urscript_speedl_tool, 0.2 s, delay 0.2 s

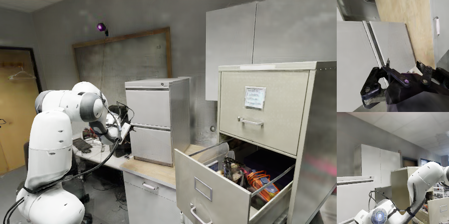R -280 467 1152, 51 58 64, -50 80 -33, 88. Camera 768, -1 25 97, 100 4 0

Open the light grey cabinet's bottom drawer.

speedl(in_tool([-0.103, 0.003, 0.069, 0.21, -0.22, -0.35]), a=5)
rq_move(0)
